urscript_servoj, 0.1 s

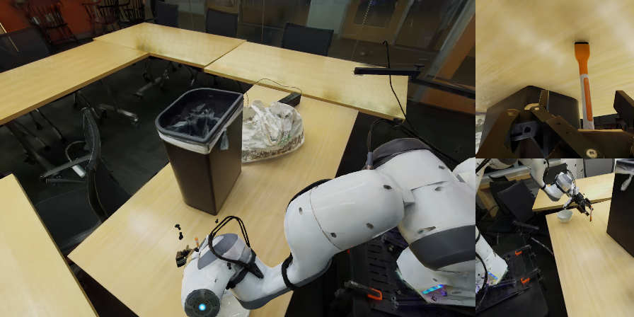R joints 29 50 -11 -89 -53 131 118, 718 123 78, 36 -60 -71, 85 52 -1, 71. Camera 490 424 838, 20 -68 -70, -96 -27 -1
servoj([0.5105, 0.8731, -0.1901, -1.5462, -0.9174, 2.2945, 2.0604])
rq_move(40)

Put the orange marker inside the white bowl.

servoj([0.5095, 0.8950, -0.1958, -1.5243, -0.9166, 2.3074, 2.0606])
